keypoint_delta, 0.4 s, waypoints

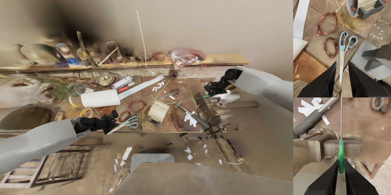R 488 594 400, -10 99 -2, -19 1 98, 16. L -207 616 188, 44 84 32, 58 0 -82, 32. Base. Camera 726, -1 84 54, 100 1 0

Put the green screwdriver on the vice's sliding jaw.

R494504502497500519503499487 L500500500503500496498500503 B500500500
